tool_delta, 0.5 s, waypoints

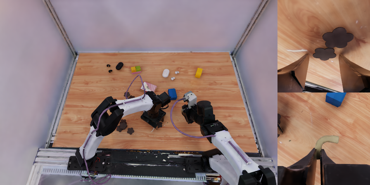R 196 880 392, -40 59 70, 86 -2 51, 9. L 60 959 362, 3 100 0, 62 -1 78, 53. Camera 973, -5 86 51, 100 5 0

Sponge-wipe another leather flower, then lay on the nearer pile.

R500500500500500500491 L499500502501501500474
